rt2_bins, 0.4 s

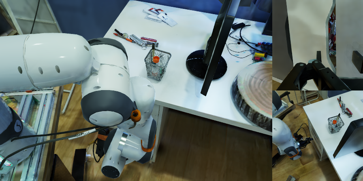R 362 221 -232, 20 83 -52, 24 47 85, 59. Camera 362 -338 748, 5 63 -78, 100 -9 0

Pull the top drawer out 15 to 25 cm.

0 130 144 183 178 105 140 0
